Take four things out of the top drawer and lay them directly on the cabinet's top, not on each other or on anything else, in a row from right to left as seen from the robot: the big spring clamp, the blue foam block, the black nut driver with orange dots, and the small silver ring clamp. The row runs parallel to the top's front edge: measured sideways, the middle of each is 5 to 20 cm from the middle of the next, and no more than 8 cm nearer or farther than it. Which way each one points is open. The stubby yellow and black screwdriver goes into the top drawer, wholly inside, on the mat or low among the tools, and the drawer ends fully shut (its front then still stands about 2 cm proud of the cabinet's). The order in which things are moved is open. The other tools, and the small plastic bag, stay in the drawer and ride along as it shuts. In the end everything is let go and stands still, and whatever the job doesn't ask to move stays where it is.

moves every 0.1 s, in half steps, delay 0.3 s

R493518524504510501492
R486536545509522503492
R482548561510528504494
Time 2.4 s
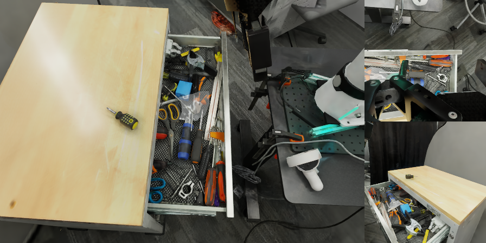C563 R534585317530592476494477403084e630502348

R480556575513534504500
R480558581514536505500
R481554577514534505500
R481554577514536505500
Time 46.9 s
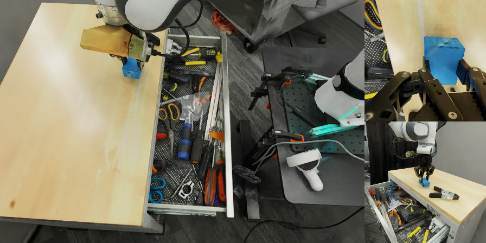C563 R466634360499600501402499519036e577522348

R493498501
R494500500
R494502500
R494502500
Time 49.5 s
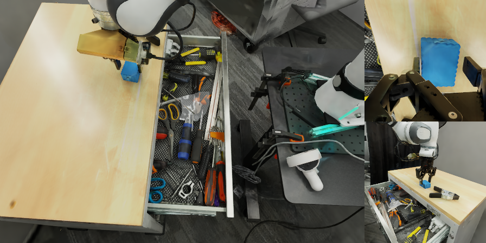C563 R464637360500600500402500517058e573525348

hold
hold
hold
hold
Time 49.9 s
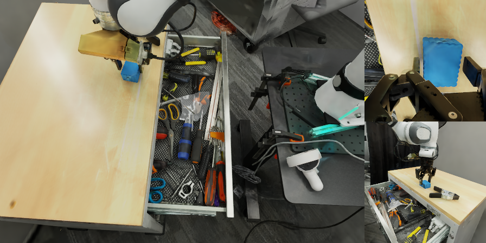C563 R464637360500600500402500518058e574524348

hold
R504466496500500500465
R510432493500500500465
R536434477500500500468
R562448462501500499477
R581474451501500499486
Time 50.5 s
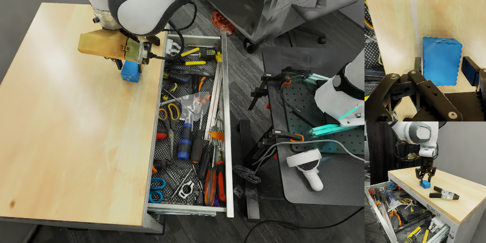C563 R464635360500600500402500518046e576523348

R593496445
R594506447
R589510452507502501500
R587510454506502503500
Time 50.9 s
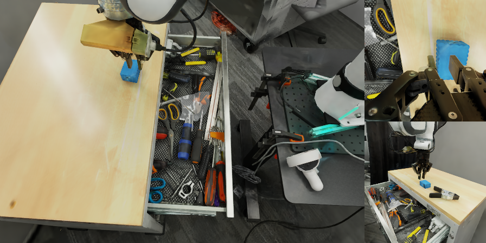C563 R473628353501600497401501516022e583517348

R586508452506504503500
R584506454504504504500
R583508452506504506500
R581512454506502506500
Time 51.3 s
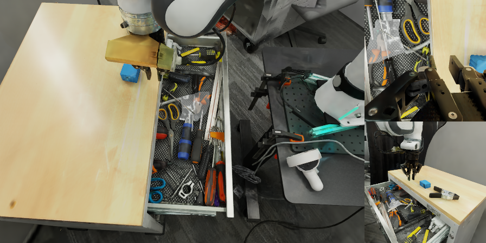C563 R484630346502600498401503516022e591512346

R580514455506502506500
R573530460504502504500
R566544464504504504500
R559554468504504507500
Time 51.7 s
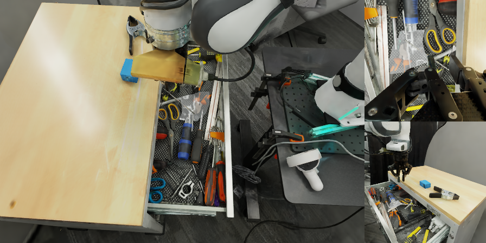C563 R498633338503600498401503516022e600508346

R548568477506504506500
R537576483504504504500
R525578486504502504500
R508562491504502504500
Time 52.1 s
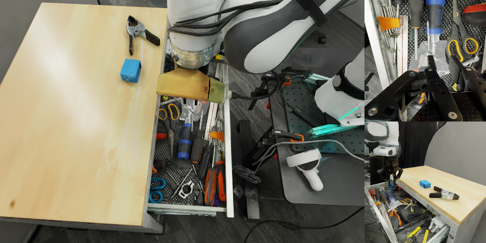C563 R508639332502600498401503516022e603507346

R500560492504504504500
R494554492501504504500
R493552490
R493548490
